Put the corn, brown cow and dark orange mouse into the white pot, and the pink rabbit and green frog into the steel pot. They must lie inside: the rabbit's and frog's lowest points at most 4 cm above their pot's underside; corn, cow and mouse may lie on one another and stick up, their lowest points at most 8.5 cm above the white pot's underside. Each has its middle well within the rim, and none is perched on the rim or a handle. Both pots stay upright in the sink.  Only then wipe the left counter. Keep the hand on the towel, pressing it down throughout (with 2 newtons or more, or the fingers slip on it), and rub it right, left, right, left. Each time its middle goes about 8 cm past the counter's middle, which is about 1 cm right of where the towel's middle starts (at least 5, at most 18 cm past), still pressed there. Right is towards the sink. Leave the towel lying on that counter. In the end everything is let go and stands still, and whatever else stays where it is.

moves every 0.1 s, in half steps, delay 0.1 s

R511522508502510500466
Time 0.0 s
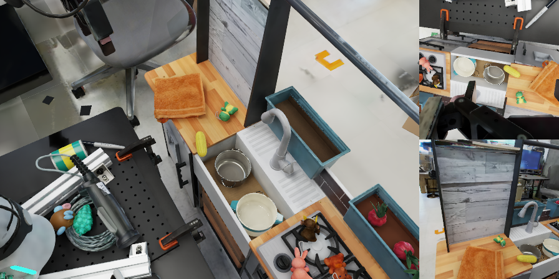C559 R449615369515598484441522578090e367532285

R522544515502520498466
R539582525504542499470
R554614534506556499480
R565644539508572499490
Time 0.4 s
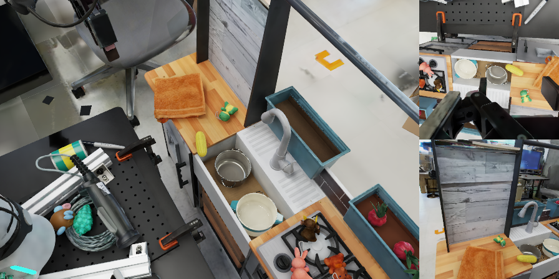C559 R451620371514598484450521584062e370530289

R571664544510582499500
R572672546510588499500
R574674546510592499500
R574674548510592499500
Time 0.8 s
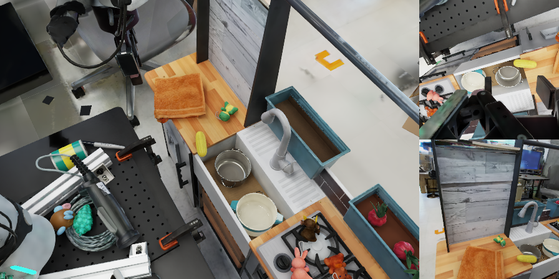C559 R461643376510598484488517598056e385526303

R576672553512592500500
R575672559514592500500
R576674563514592502500
R576676563514590502500
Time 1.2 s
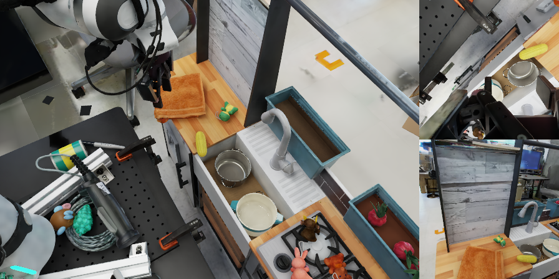C559 R471667380506599486533511594056e413528315

R579678561514588502500
R579682559512584502500
R575684557510580499500
R570680552508580497500
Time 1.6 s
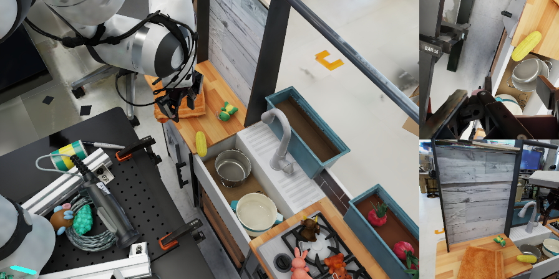C559 R482692386500600492570506572056e440541323

R564678547509584495500
R551658539509582495500
R540638530509578495500
R526600520507564495500
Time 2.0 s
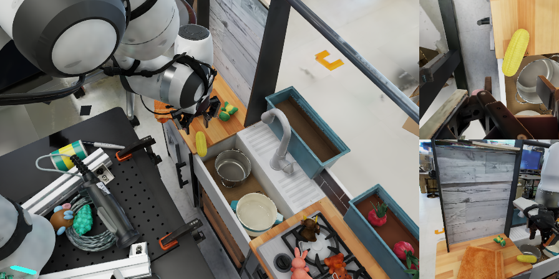C559 R489716391498600497592503538056e454559334

R517568512507552495500
R513534512504534497500
R511512510503520496500
R511498510500512498500
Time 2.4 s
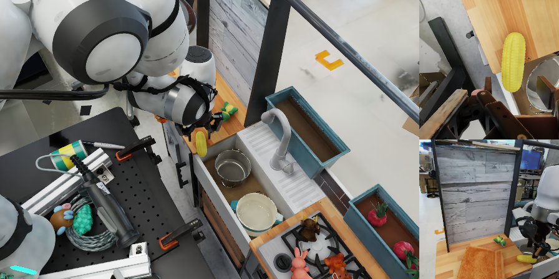C559 R490728391498600500599502516056e457568340

R509494507500508498500
R507496505500506498500
R503496504
R504498503
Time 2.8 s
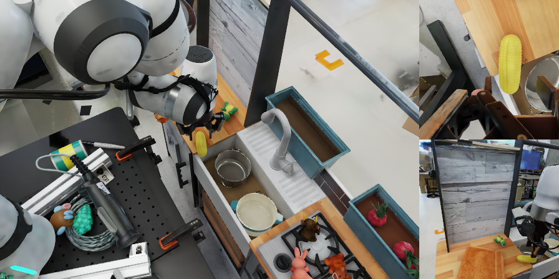C559 R491728392499600500599501513056e457568340

hold
hold
hold
hold
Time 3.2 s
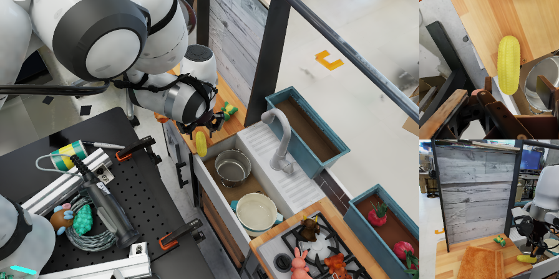C559 R491728393499600500599501512056e456569341

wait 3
R500518502500496500500
R499536504500494500500
R499558504500494500500
R501574506500494500500
R503576506
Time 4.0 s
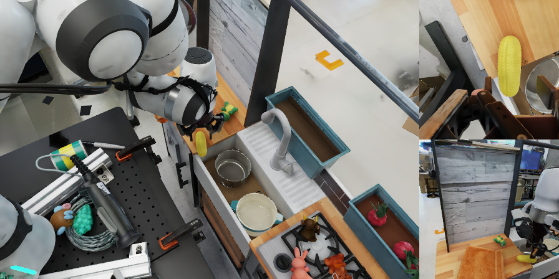C559 R491731392500600500599500512056e457571342

R505572507
R505558507
R507548507
R507532507
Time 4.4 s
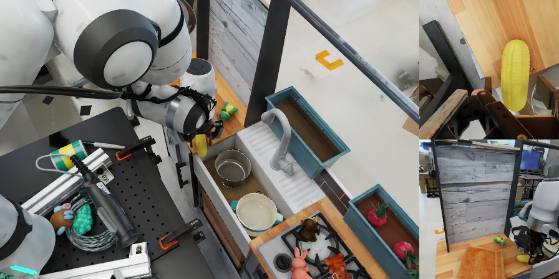C559 R491739392499600500599501512056e458577345

R505522505
R503514504
R504512503
R502510502500496500460
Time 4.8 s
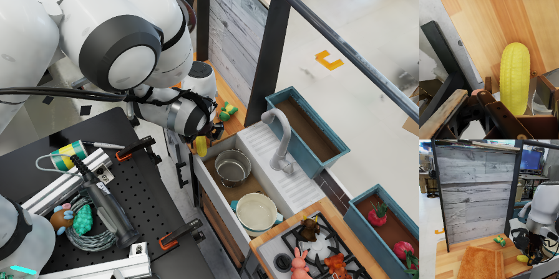C559 R491741393500600500599500512056e459580346

R502510502500496500460e497508510
R500510502500496500460
R500508502500496500460
R500504502500498500467
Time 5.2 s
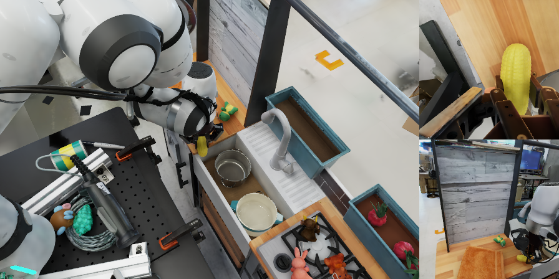C559 R492742393500600500599500514032e458580347

R500504502502500500471
R500504502502500500471
R500504502502500500471
R500504502
R500504502
R500504502
R500504502
R500504502
R500504502
R500504502
R500504502
R499484494
R496464487502498500490
R517442464502494500490
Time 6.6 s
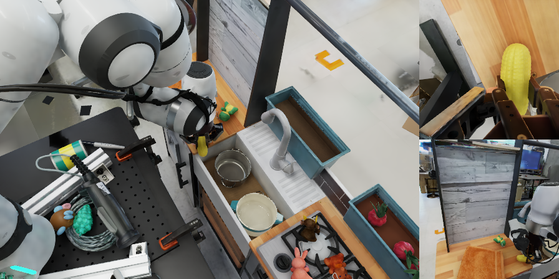C559 R492742393500600500599500515030e458580346

R536422440500490500490
R569426406500490502490
R593436381500488502490
R599462362497488504490
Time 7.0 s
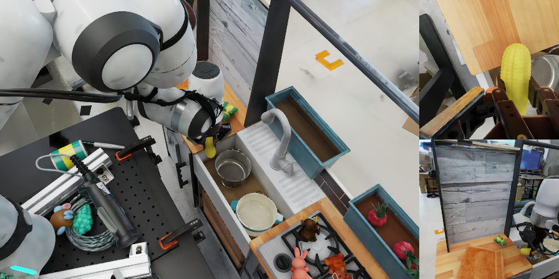C559 R500736387502600501598498519030e460576341

R598484356497488504490
R591504361497488506490
R592516369499488506490
R593526381499488504490e543536417
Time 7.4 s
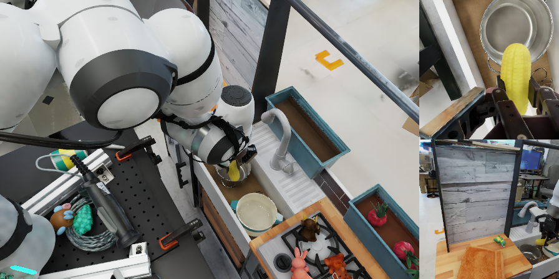C559 R517734365502600500597498523030e467575327

R594532389499488504490e541544423
R579530408499490504490
R565526424499492506490
R543516449499496506490
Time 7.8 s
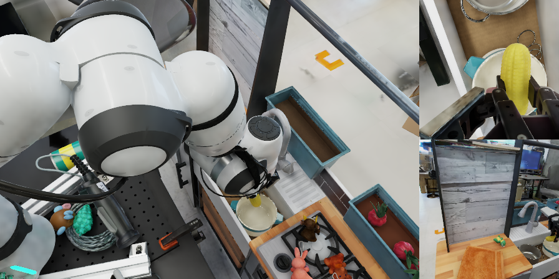C559 R531738348503600500596497529030e473580317

R526508471501498506490
R512502489
R502498500501500506490
R496496501501500506490
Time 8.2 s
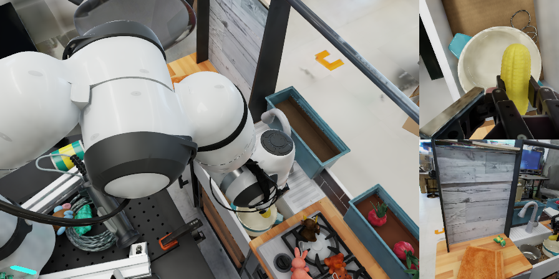C559 R536740342503600500595497530030e475583313

R494496501501500506490
R492496499499500506490
R494496497499500506490
R496494497
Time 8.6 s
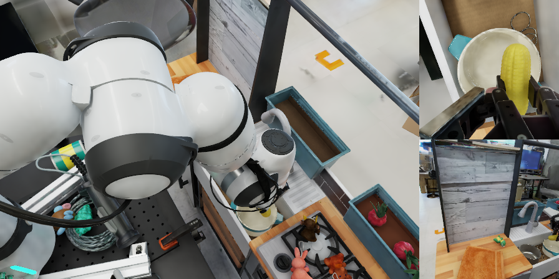C559 R536740343502600500595498531030e475584312

R498494498
R498496498
R498496498
R498498500
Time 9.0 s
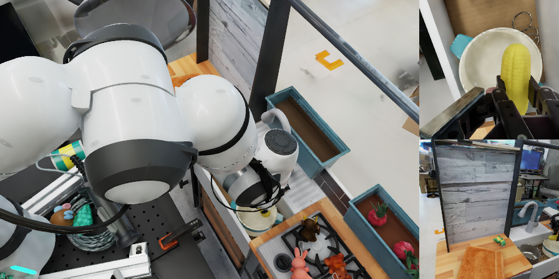C559 R536740342501600500595499530030e475584311

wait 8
R497516496
R495534493
R495562493
R497588494
R506598499
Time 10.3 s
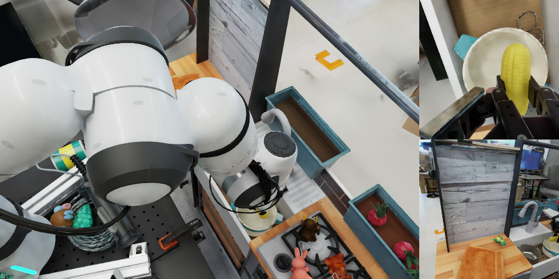C559 R534743342499600500595501530030e476586311

R514600502
R519590507503500494490
R521580507503500494490
R522566505503500494490
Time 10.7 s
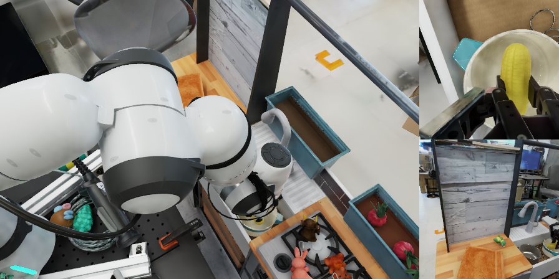C559 R533754341497600500595503530030e477595312

R522554505501500492490
R518540504501498492490
R518528504501498492490
R516520504501500494490
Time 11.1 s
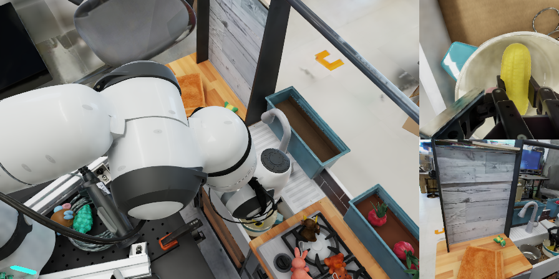C559 R534760341498600500595502530030e478600313

R514516502503500494490
R512516502503500494514
R510516501503500494512
R508516501501500496512
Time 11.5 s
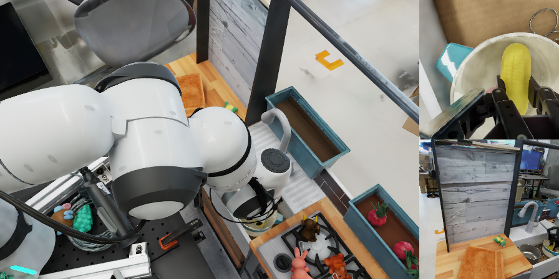C559 R535760342499600500595501530033e478601313

R506512501
R504508501
R504502503
hold
